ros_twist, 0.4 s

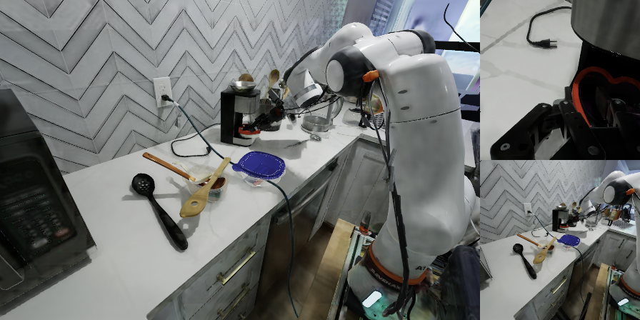R 633 -285 95, 63 57 -53, 67 -74 1, 34. Camera 153 501 488, 48 -70 -53, -81 -59 5

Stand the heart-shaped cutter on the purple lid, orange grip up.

twist: {linear: {x: 0.015, y: 0.014, z: -0.014}, angular: {x: -0.01, y: 0.00, z: 0.00}}
gripper: {position: 0.034}
